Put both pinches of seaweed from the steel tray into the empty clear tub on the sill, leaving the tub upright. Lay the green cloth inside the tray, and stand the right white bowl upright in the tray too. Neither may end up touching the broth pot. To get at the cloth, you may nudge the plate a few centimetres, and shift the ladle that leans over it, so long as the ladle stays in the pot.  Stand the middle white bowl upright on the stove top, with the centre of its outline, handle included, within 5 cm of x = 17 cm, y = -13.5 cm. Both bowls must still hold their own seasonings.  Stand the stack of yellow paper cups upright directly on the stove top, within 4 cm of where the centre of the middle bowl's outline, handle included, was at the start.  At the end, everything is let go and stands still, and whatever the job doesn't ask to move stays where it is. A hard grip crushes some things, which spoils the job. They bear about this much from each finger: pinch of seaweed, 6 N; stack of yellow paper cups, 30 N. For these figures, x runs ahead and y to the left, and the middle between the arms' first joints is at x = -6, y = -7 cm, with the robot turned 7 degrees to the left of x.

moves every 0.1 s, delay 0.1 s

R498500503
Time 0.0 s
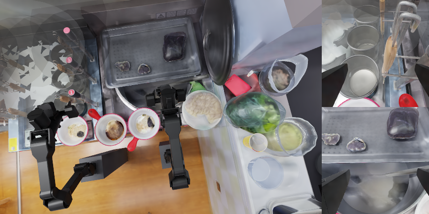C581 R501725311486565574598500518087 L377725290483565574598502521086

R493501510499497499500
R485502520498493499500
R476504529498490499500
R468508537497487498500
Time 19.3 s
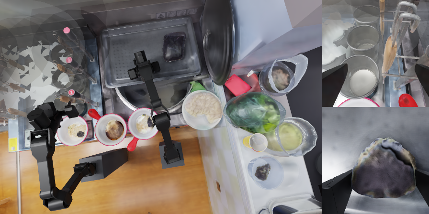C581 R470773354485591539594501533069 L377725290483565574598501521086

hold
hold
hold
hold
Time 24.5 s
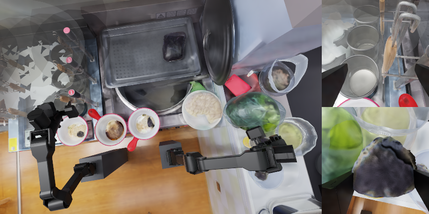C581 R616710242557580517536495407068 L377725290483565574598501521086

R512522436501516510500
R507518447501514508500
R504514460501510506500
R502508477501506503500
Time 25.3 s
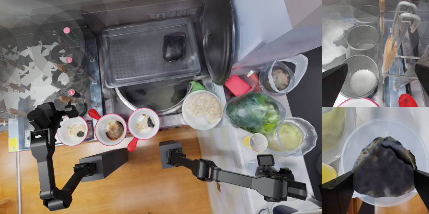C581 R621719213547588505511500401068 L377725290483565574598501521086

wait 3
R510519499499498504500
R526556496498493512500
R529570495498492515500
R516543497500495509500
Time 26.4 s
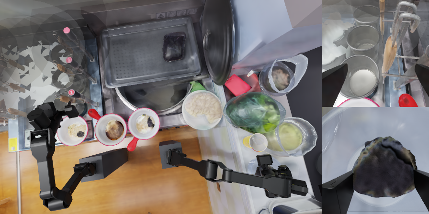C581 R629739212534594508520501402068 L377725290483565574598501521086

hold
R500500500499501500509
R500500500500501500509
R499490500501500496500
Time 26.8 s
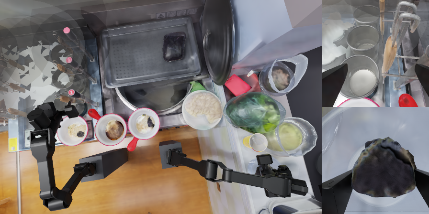C581 R629739212534594508519501402075 L377725290483565574598501521086

R499480499501500493500
R498463501501500487500
R497451502502500483500
R487449513502501483500
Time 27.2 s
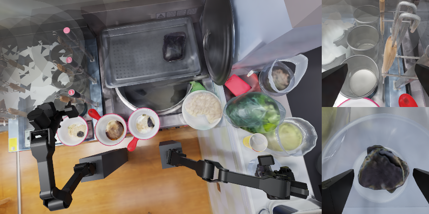C581 R628729212545589509519501402077 L377725290483565574598501521086

R478454523502501485500
R473459531501501487500
R472459531501502488500
R472460531501502488500
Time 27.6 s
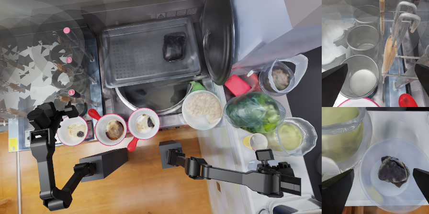C581 R620710222563577510518499402077 L377725290483565574598501521086

R472461530501502488500
R479471523500501491500
R485479517500501494500
R493490508500501497500
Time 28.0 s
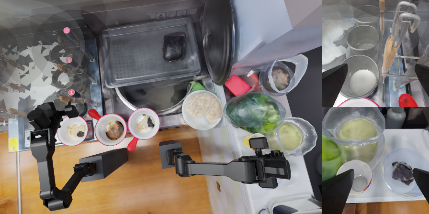C581 R611697233573568509516496401077 L377725290483565574598501521086

R497496503
hold
hold
hold
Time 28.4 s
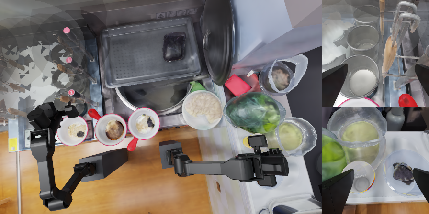C581 R610695234574566509515496401077 L377725290483565574598501521086

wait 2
R499501503501499500500
R495504513501496501500
R487508528502491502500
R477512542503487503500
R468518551504483505500
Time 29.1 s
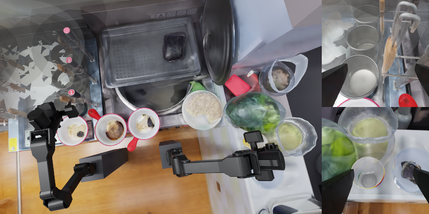C581 R606697242572568516523498403077 L377725290483565574598501521086

R458522557505479506500
R447526559505477507500
R436530558504475508500
R427535552504473509500
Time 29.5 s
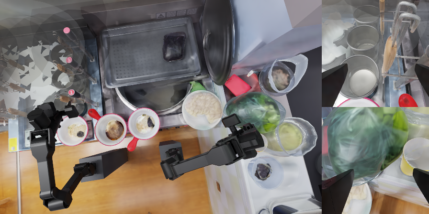C581 R587706264558572539550507414077 L377725290483565574598501521086

R420538545503471510500
R415541534502470510500
R412545523501470511500
R413547511500471511500
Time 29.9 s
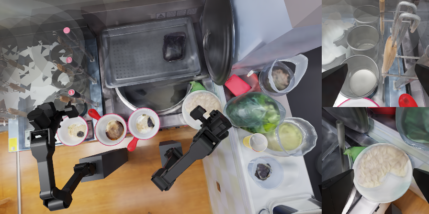C581 R553721280527576559578519441077 L377725290483565574598501521086

R417548500499472511500
R423548490498473510500
R431547483497474510500
R440544478496476509500
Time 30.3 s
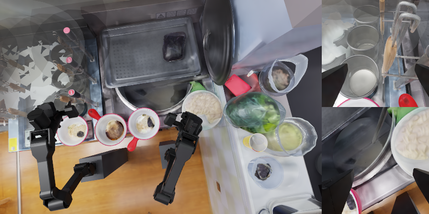C581 R521740278492578562591531473077 L377725290483565574598501521086

R450540476496479507500
R459535476496482506500
R470529479496486505500
R479521484497490503500
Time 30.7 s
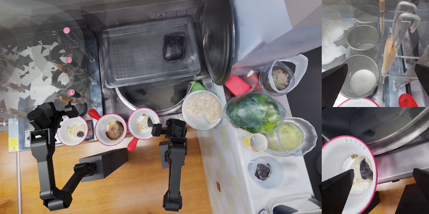C581 R502755268468579551592539497077 L377725290483565574598501521086

R488512490499494501500
R495504496
hold
hold
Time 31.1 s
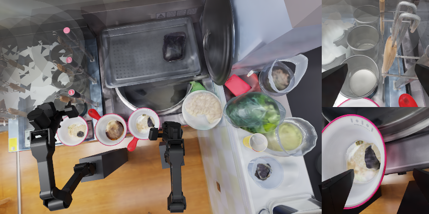C581 R498759264463580547591541503077 L377725290483565574598501521086

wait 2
R499504503
R496513510
R491524517
R488529519
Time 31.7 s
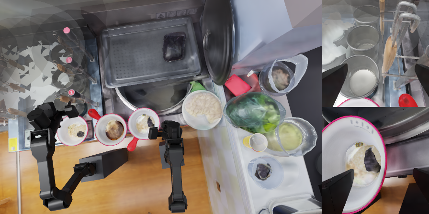C581 R497762266463579549591541505077 L377725290483565574598501521086

R487527515
R491519509
R496508504
R499503500
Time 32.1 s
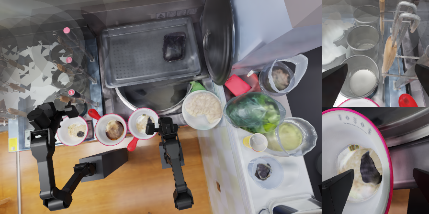C581 R493771271463580548591540503077 L377725290483565574598501521086

R500501500
hold
hold
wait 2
R500500500500500500460
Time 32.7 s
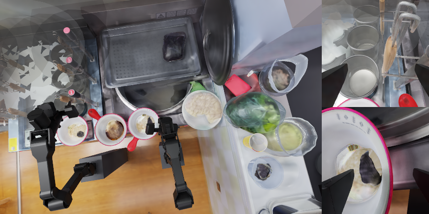C581 R493772272463580548592540503077 L377725290483565574598501521086

R500500500500500500460
R500500500500500500460
R500500499499500500460
R500500500500500500481
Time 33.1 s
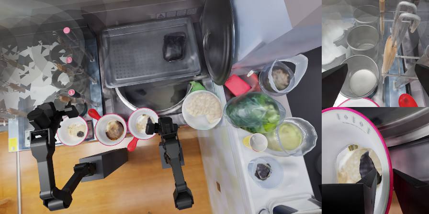C581 R493772272463580547592540503011 L377725290483565574598501521086

hold
hold
hold
R500491500
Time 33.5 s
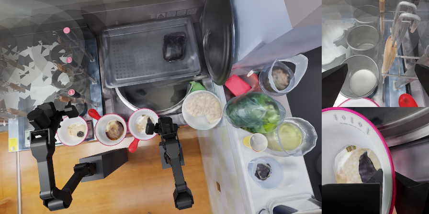C581 R492772272463580547591540503004 L377725290483565574598501521086

R501482500
R500466500
R499455501
R499450501
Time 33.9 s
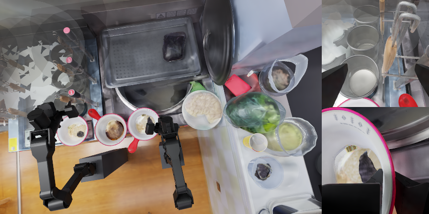C581 R493763271464581547592539503004 L377725290483565574598501521086

R499451501
R500461500
R500472500
R499486500
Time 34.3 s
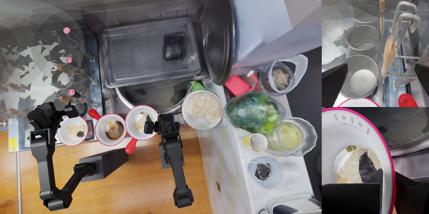C581 R493746272464580547592539503004 L377725290483565574598501521086

R499494501
hold
R500498500
R500498500
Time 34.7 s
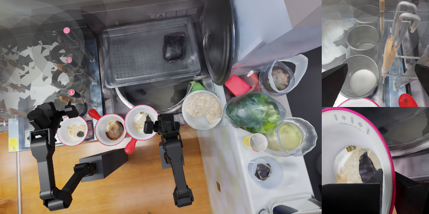C581 R493744272464581547592539503004 L377725290483565574598501521086

R499498501
R499498501
hold
hold
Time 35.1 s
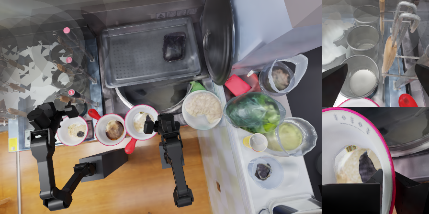C581 R493744272464580547592540503004 L377725290483565574598501521086

hold
R500498502
R499495507500501500496
R499489515500502500496
R498485523499503500496
R497481531499504500496
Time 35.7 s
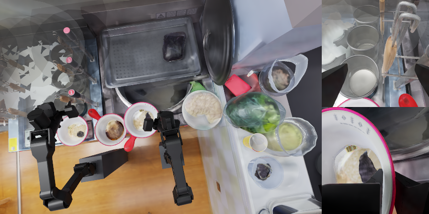C581 R492741276464580547592540502004 L377725290483565574598501521086

R496480538500505500496
R495480545500506500496
R495481551500507500496
R494484556500507500496
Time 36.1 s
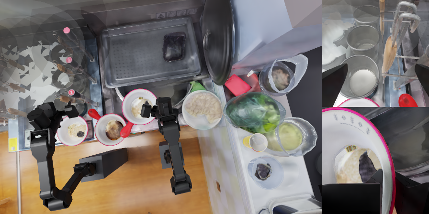C581 R490734293468581549592539495004 L377725290483565574598501521086

R492489560500507499496
R491493562500507500496
R491499563500507500496
R492504562500507500496
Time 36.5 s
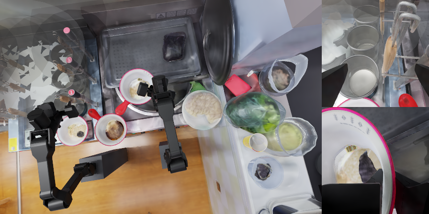C581 R487731317473582552591539486004 L377725290483565574598501521086

R492508560501507500496
R492512556501507500496
R492515551501506500496
R493517545500505500496
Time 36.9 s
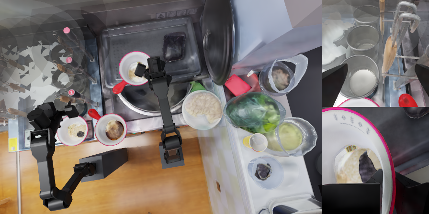C581 R484736341479582554590538477004 L377725290483565574598501521086

R495516538500505500496
R495515530500504500496
R497512521501503500496
R498506512
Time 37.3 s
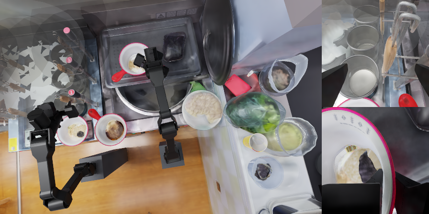C581 R482743355483582555588538472004 L377725290483565574598501521086

R500501504
hold
hold
hold
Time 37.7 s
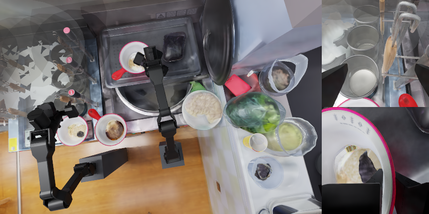C581 R481745357483581556588538471004 L377725290483565574598501521086

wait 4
R500508502
R500528502
R499544501
R499540499
R499518498
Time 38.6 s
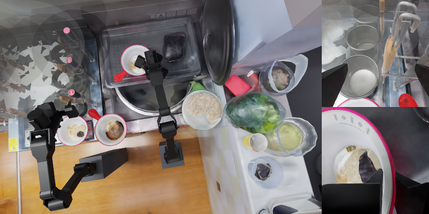C581 R482758356483582555588538471004 L377725290483565574598501521086

hold
hold
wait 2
R500501500499500500540
R500501500499500500540
